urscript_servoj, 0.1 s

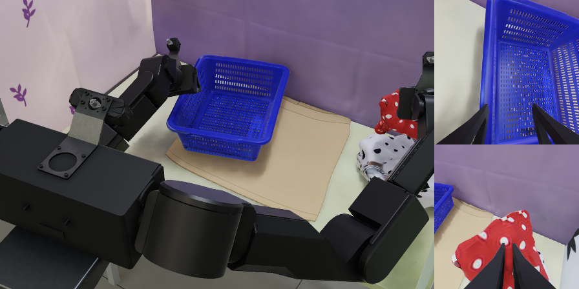R joints -49 34 -5 -63 -41 35 63, 740 -426 272, 83 28 -49, 32 -95 0, 9. L joints 42 -3 -21 79 22 37 -72, 730 118 141, 65 -15 -74, 16 -93 33, 52. Torso joints 100. Base. Camera -347 -442 1027, 68 30 -66, 41 -91 0
servoj([-0.8577, 0.5995, -0.0940, -1.0949, -0.7073, 0.6120, 1.0998]) # right
rq_move(233) # right
servoj([0.7264, -0.0461, -0.3625, 1.3772, 0.3850, 0.6401, -1.2532]) # left
rq_move(123) # left
set_torso([0.100])
set_base([0.000, 0.000, 0.0000])

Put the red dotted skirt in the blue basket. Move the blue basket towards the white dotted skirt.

rq_move(254) # right
servoj([0.7303, -0.0843, -0.3448, 1.3830, 0.4140, 0.6039, -1.2565]) # left
rq_move(118) # left
set_base([0.000, 0.000, -0.0004])
